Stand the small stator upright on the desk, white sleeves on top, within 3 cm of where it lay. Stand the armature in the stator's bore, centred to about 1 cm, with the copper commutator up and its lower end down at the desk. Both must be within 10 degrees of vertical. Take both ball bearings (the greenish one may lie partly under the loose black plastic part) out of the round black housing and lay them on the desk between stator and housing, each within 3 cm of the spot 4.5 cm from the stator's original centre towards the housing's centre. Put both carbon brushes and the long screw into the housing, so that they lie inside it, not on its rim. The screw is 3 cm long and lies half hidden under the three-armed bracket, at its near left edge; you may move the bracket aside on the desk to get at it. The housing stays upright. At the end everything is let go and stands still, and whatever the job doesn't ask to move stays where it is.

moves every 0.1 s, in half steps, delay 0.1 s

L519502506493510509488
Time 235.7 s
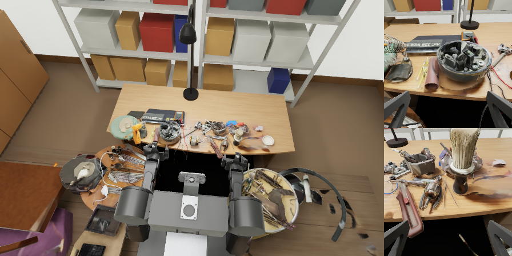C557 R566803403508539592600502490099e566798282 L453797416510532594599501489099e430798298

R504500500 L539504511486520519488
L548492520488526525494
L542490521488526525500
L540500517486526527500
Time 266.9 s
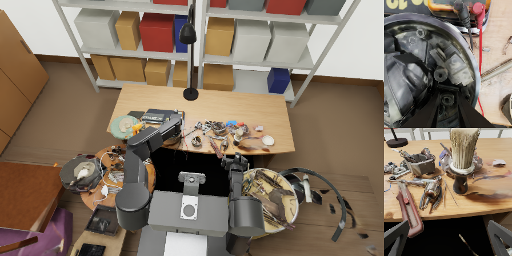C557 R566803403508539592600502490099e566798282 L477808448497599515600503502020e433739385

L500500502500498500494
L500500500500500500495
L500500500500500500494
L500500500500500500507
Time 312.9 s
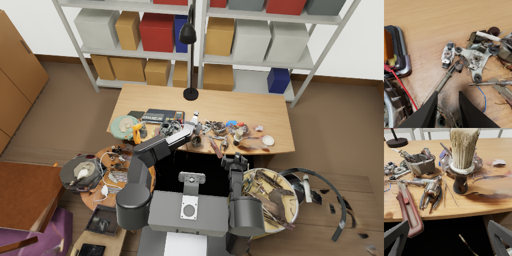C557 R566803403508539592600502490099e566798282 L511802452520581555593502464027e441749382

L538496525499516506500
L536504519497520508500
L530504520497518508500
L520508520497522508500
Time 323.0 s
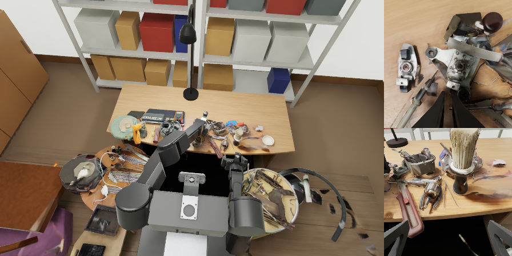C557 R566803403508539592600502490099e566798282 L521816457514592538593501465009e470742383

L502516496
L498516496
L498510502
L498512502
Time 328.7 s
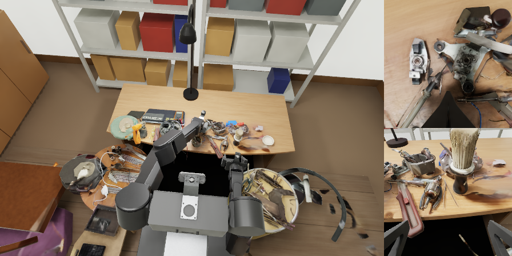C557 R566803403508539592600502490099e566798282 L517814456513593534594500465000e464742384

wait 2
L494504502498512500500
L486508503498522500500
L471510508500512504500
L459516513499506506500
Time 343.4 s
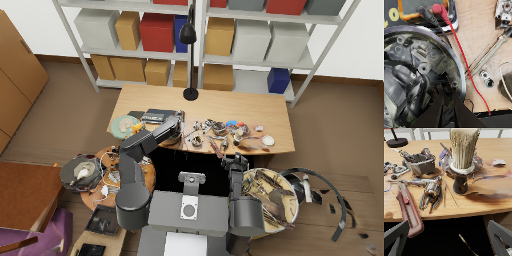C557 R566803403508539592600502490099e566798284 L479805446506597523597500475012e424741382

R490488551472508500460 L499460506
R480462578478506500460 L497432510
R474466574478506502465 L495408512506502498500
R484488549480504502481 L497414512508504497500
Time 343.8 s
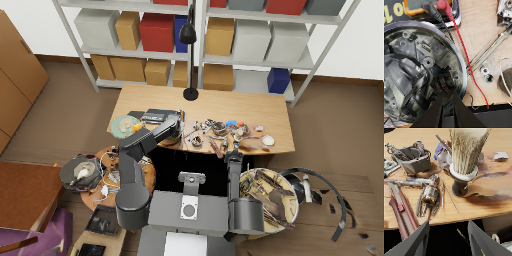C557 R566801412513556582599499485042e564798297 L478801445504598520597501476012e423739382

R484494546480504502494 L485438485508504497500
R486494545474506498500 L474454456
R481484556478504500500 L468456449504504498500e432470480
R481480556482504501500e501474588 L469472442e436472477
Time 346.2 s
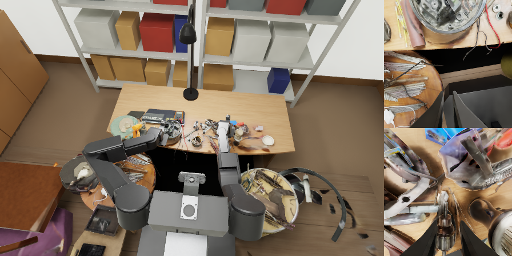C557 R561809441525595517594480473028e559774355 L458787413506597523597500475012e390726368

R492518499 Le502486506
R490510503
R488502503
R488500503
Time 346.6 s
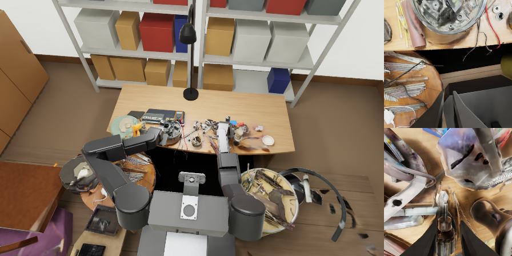C557 R561813440525596515594479473028e559774355 L457786413506597523597500475012e390725368

R488498503e502494506
R490498503
R498496504
R500496502
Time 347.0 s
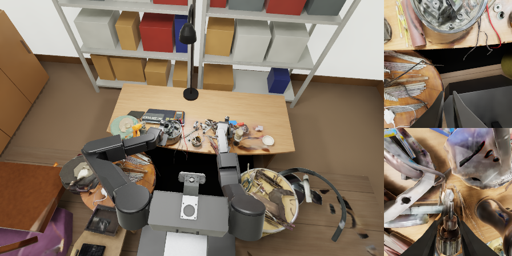C557 R559813440524596515594481473028e559774355 L457787413506597523597500475012e390725368

hold
hold
hold
R502508502500502500500
R506516501
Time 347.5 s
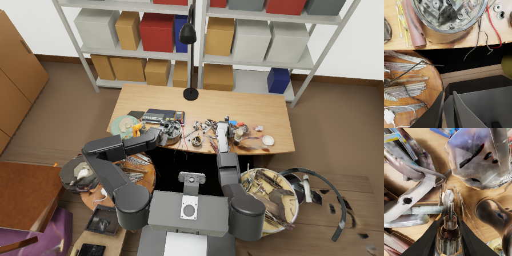C557 R559813440524596515594481473028e559774355 L457787413506597523597500475012e390725368

R506520498
R508520497
R508514497
R507516493
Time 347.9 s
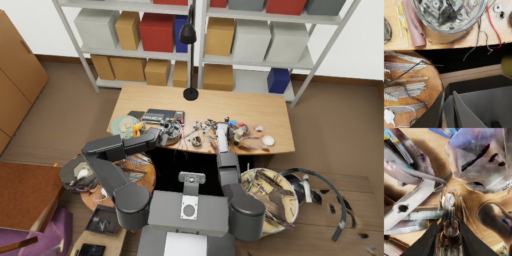C557 R560815441524596516594481473028e559773356 L457787413506597523597500475012e390725368

R508516495
R507522493
R507518491
R505512492
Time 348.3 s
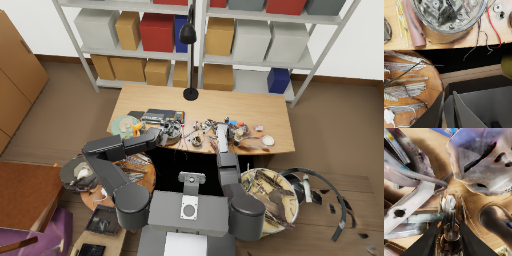C557 R560816441524596516594480473028e559773356 L457787413506597523597500475012e390725368

R505510494498504502471
R505510494498504502471
R503510494498502500482
R503510494498502500482
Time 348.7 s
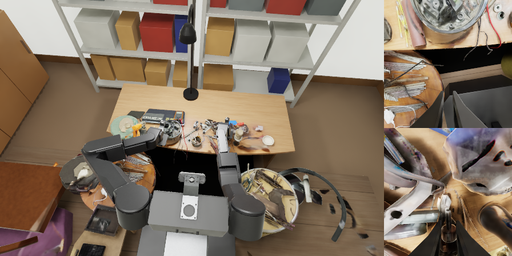C557 R560817441524596516594481472018e559774356 L457787413506597523597500475012e390725368

R503510494498502500482
R503510494
R503508494
R503508494
R503508494
R502508496
R502508496
R502508496
R501508494
R501508494
R502508496
R502508496
R501508494
R501508494
R502506496
R502508496498500500514
R501508494498500500507
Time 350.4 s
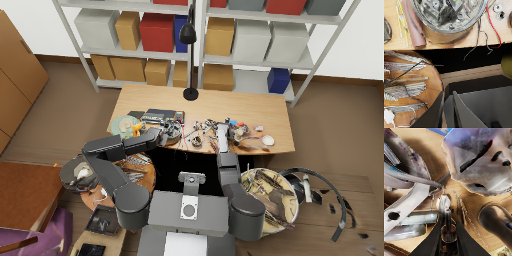C557 R560817441524596516594481472019e559774356 L457787413506597523597500475012e390725368

R501506494498500500505
hold
hold
hold
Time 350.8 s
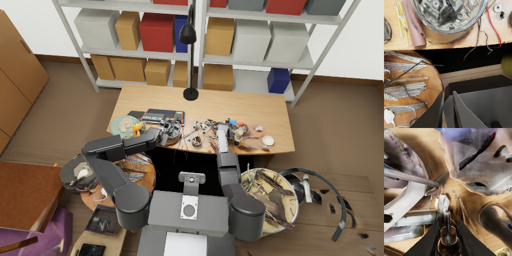C557 R561818440524596515594481471025e559774355 L457787413506597523597500475012e390725368

R498500498
R498502496
R498502496
hold
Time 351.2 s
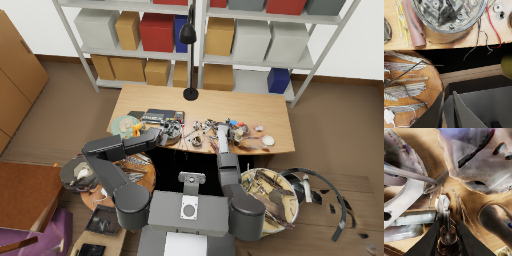C557 R561818440524596515594481471025e559774355 L457787413506597523597500475012e390725368

hold
hold
R498502498498500500475
R498502498498500500475
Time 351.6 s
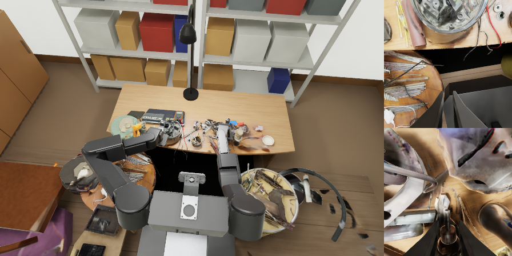C557 R561818440524596515594481471022e559774355 L457787413506597523597500475012e390725368

R498500500500498500481
R498500500500500500481
R500500500500500500481
hold
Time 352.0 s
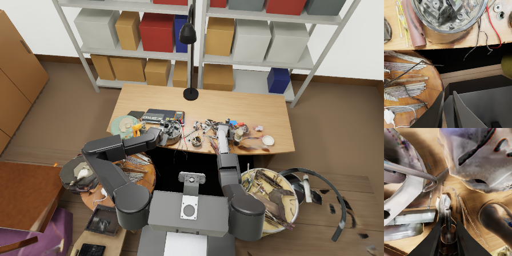C557 R561818440524596515594481472020e560775354 L457787413506597523597500475012e390725368

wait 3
R492482503502498500490
R484462505504498502490
R470448506520490504490
R459438511535482507490
R453428514543482508490
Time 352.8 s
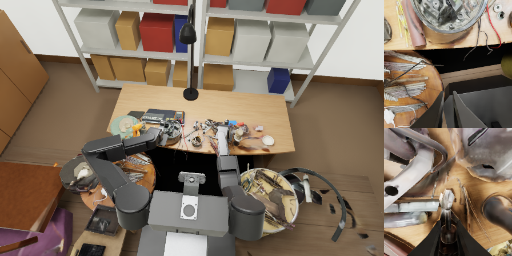C557 R558817436520596517596484475020e559778351 L457787413506597523597500475012e390725368

R455418520547482508490
R454412522547482508490
R455414516545482508490e512518471
R453418512543480510490e518514472
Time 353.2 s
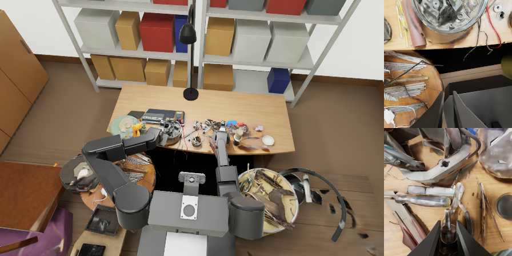C557 R549812435510591541599496485020e559786340 L457787413506597523597500475012e390725368

R465418511545482504490
R471418510545484506490
R462420507543482508490
R458420505543482508490
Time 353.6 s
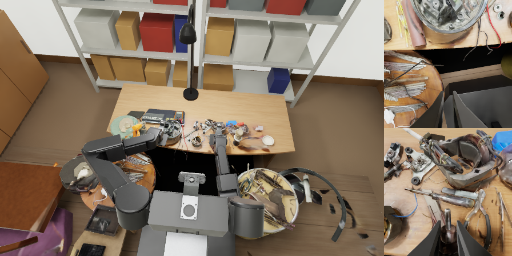C557 R540805434497578562600505498020e560790332 L457787413506597523597500475012e390725368

R460420505543482508490
R462420505543482508490e525504484
R464420503541484509490e527502486
R464422501541482505490
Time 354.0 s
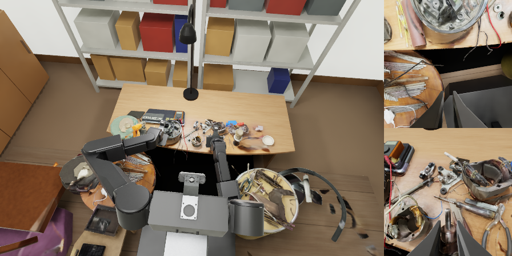C557 R532798433483561577599512512020e562793325 L457787413506597523597500475012e390725368

R458422501543482508490
R456424500541482509490
R460426497539482509490
R464426499541482509490
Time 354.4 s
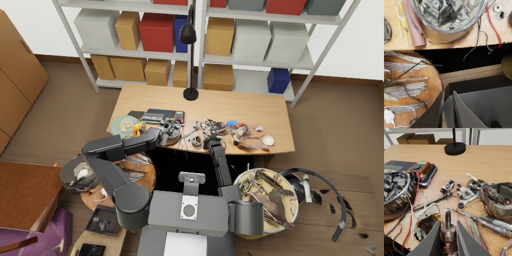C557 R523792431469541586595513528020e564794320 L457787413506597523597500475012e390725368

R466430499541482509490
R470440498539482509490
R474450500539482509490
R482464503537482507490
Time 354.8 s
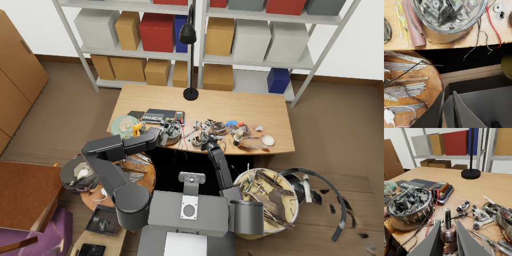C557 R517784430456515588590511543020e567794317 L457787413506597523597500475012e390725368

R488472505535482507490
R497482508535484507490
R499484512537484507490
R499490516528488504490
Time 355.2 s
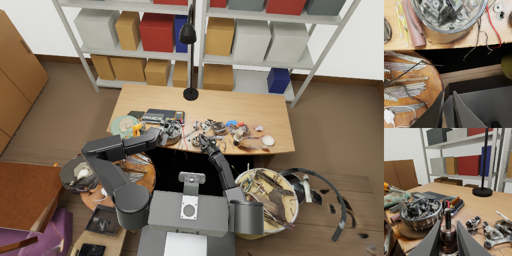C557 R514785428445492583583507556020e572793317 L457787413506597523597500475012e390725368

R502494520520492500490
R492488521516494499490
R486486527510498497490
R488478523508498497490
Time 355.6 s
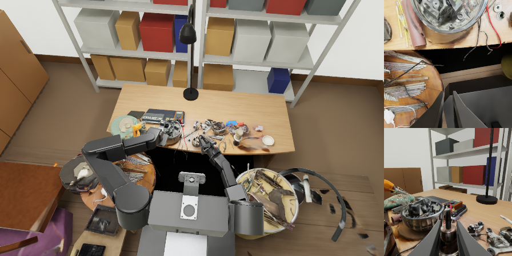C557 R514790429441483579580503560020e575792320 L457787413506597523597500475012e390725368

R486478519508498499490
R482462522512498501490
R478460526512498499490
R478454524512498501490
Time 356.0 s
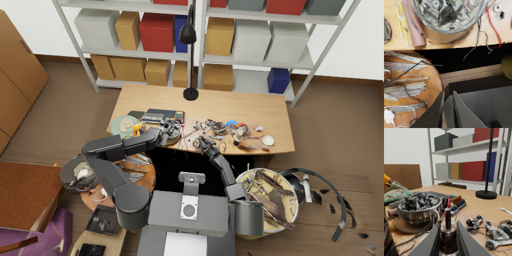C557 R515795430441486580580503560020e574791322 L457787413506597523597500475012e390725368

R478454522512498503490
R478456522512498501490
R478460522512496501490
R480454520512496501490
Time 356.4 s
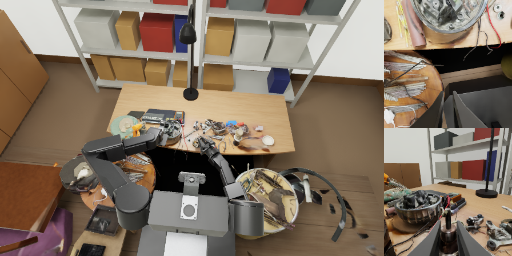C557 R514796431441486580580503560020e573791323 L457787413506597523597500475012e390725368

R481452518510498501490
R483448515512498501490
R483446515512498501490
R483448515512498501490
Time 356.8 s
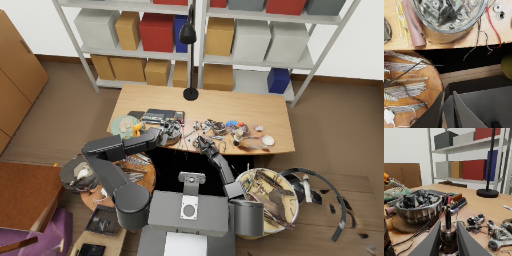C557 R513797432441486580580503560020e573791324 L457787413506597523597500475012e390725368

R483446515512498503490
R487450513512498503490
R493468507508498501490
R498490502
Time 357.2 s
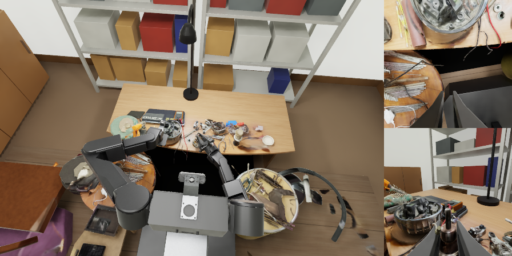C557 R511791434441482578580501561020e572790326 L457787413506597523597500475012e390725368

hold
hold
hold
hold
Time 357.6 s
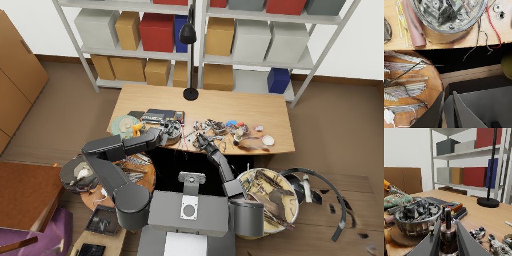C557 R511791434441481578580501561020e572790327 L457787413506597523597500475012e390725368

hold
hold
hold
hold
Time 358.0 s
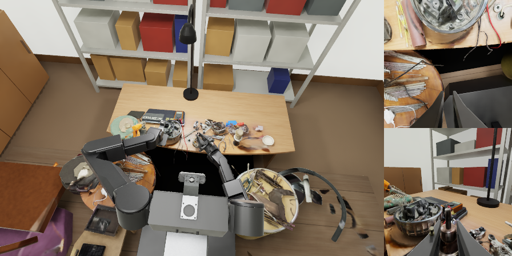C557 R511791434440482578580501561020e572790327 L457787413506597523597500475012e390725368

R498506502
R497510506
R493512511
R489512511
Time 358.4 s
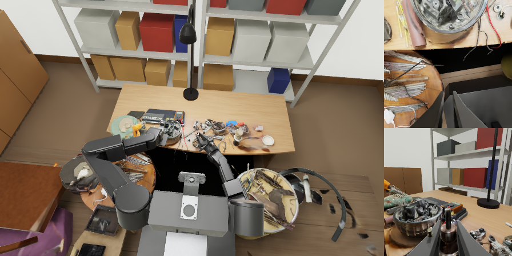C557 R511791435440481578579500561020e572789328 L457787413506597523597500475012e390725368

R485506511
R485506511
R489504511
R493506509
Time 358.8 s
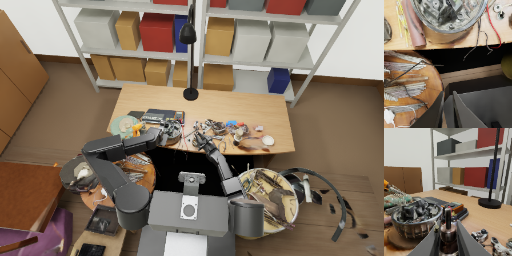C557 R509791437440481578579500561020e571789330 L457787413506597523597500475012e390725368

R493506507
R493506507
R492504505
R494502502
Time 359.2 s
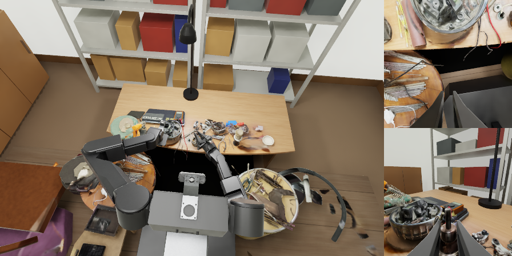C557 R508792438440481578579500561020e570789331 L457787413506597523597500475012e390725368

R496504500
R496504500
R496504500
R496504500
